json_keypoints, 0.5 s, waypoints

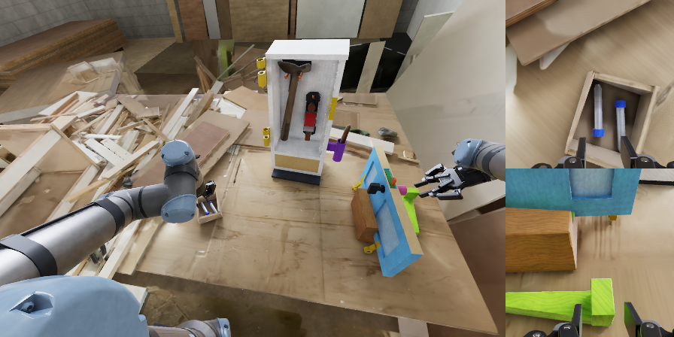R 597 -448 71, -1 71 -71, 100 1 -1, 42. L 448 333 100, 15 14 -98, 67 -74 0, 35. Camera 73 6 734, 65 19 -74, 17 -98 -10
{"right": {"points": [599.0, -532.8, 155.9, 566.2, -448.3, 71.3, 628.4, -447.8, 70.6]}, "left": {"points": [429.3, 316.3, 217.4, 466.1, 312.6, 100.0, 429.0, 353.3, 100.0]}}

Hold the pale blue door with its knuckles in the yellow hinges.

{"right": {"points": [580.1, -529.6, 317.5, 564.6, -451.2, 221.4, 626.2, -482.4, 211.4]}, "left": {"points": [429.3, 316.2, 217.6, 466.3, 312.4, 100.1, 428.9, 353.4, 100.1]}}
